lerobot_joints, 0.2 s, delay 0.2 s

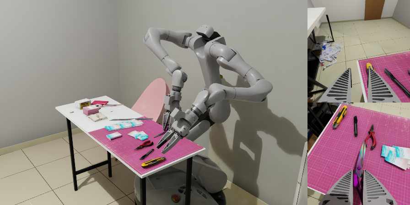R joints 36 5 -126 -121 154 13 -52, 329 168 66, 33 24 -91, 59 -81 0, 27. L joints 113 52 -39 -126 -77 48 21, 486 467 119, 74 6 -66, 9 -100 0, 47. Camera 982 1679 841, -33 -88 -34, -94 35 0
{"right_j1.pos": 36.2, "right_j2.pos": 5.2, "right_j3.pos": -125.9, "right_j4.pos": -121.2, "right_j5.pos": 154.0, "right_j6.pos": 12.9, "right_j7.pos": -51.7, "right_grip.pos": 22, "left_j1.pos": 112.5, "left_j2.pos": 52.2, "left_j3.pos": -39.2, "left_j4.pos": -126.0, "left_j5.pos": -76.8, "left_j6.pos": 48.0, "left_j7.pos": 21.4, "left_grip.pos": 39}

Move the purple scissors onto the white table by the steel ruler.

{"right_j1.pos": 40.7, "right_j2.pos": -0.1, "right_j3.pos": -130.8, "right_j4.pos": -128.4, "right_j5.pos": 155.7, "right_j6.pos": 19.5, "right_j7.pos": -48.9, "right_grip.pos": 0, "left_j1.pos": 112.5, "left_j2.pos": 52.2, "left_j3.pos": -39.2, "left_j4.pos": -126.0, "left_j5.pos": -76.8, "left_j6.pos": 48.0, "left_j7.pos": 21.4, "left_grip.pos": 40}
